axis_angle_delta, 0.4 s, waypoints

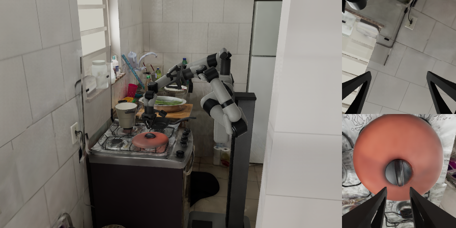R 423 103 124, -1 1 -100, 16 99 0, 36. L 285 256 452, 93 -5 -37, -10 92 -38, 89. Camera 71 1790 832, 12 -93 -34, -99 -13 0

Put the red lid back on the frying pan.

right position: -0.1 0.0 -4.2; rotation: 0.00 -0.11 0.99 6.8; gripper: 3.8
left gripper: 9.0
